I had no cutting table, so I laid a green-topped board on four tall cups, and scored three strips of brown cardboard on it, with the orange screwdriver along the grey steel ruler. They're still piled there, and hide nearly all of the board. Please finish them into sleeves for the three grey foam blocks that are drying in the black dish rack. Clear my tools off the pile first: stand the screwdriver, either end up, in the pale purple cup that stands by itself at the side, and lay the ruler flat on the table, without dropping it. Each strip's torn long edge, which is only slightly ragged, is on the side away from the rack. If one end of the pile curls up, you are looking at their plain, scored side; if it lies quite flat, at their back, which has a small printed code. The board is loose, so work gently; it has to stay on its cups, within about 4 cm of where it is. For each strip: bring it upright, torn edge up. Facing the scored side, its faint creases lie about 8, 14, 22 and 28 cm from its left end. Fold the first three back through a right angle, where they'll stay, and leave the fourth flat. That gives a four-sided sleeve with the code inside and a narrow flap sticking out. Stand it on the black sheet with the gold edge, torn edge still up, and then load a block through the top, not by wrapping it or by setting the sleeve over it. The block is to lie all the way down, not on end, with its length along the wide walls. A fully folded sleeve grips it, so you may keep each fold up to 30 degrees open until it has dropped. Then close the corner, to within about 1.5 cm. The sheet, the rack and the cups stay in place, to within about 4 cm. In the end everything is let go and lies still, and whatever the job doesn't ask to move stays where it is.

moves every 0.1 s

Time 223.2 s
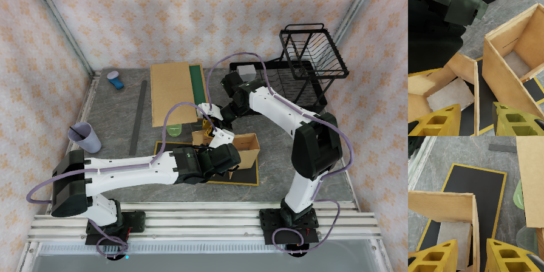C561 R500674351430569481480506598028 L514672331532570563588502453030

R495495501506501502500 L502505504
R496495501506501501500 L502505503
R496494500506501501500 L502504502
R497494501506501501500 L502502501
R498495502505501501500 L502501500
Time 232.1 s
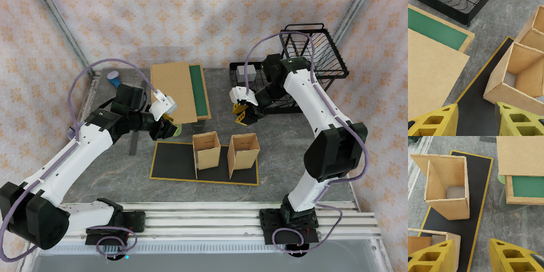C561 R527658356431572489483499599032 L475659352568564535555487418036

R506497495498496500500 L466493520500486490500
R503496497499497500500 L466492520500486490506
R502496499 L466492520500486490506
R501497499 L466491521500486491500
R501498499 L466493521500486491507
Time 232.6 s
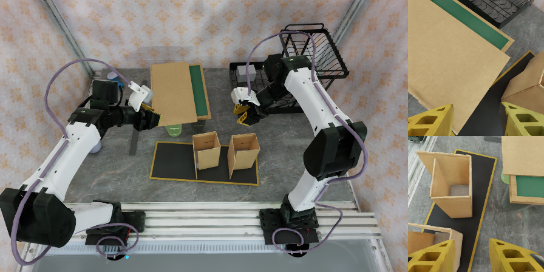C561 R527658355432572487480499598032 L460658361565559548570478432045

L466494522500486491507
L466495524499486491500
L466498527498485491506
L467498530498483491506
L475494526501486492500
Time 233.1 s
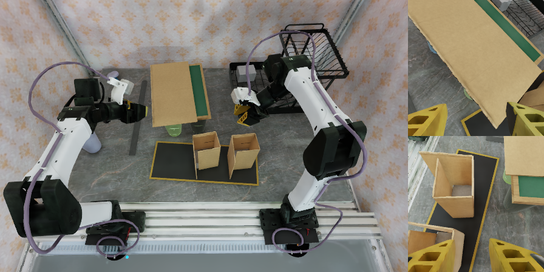C561 R527657354432572485479500598032 L445660370559557557580468449055

L480493529502484491500
L483494533502481491500
L486500537500477490500
L486506539499474490500
L490510539498472490500
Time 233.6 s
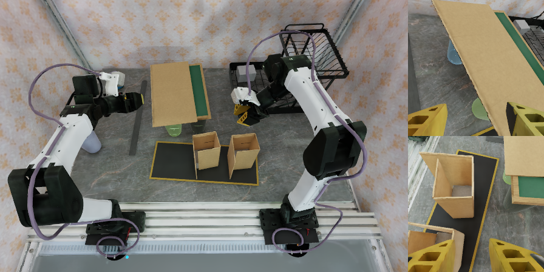C561 R527657354432572485479500598032 L440660381551553568585458469055

L495514538498471490500
L497514536498472491500
L495512532499474492500
L493508528501476493500
L492503520502481495500
